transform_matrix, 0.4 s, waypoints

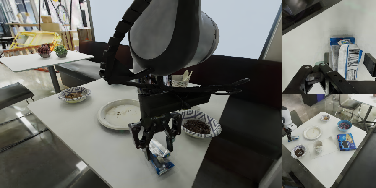R 390 235 40, -24 12 -96, 49 87 -2, 64. Camera 268 471 345, 55 -70 -45, -79 -62 0
matrix: -0.837 0.490 -0.243 0.390 0.477 0.871 0.116 0.235 0.268 -0.019 -0.963 0.040; gripper: 0.064

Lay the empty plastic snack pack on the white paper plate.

matrix: -0.840 0.489 -0.235 0.394 0.473 0.872 0.127 0.235 0.267 -0.005 -0.964 0.037; gripper: 0.011
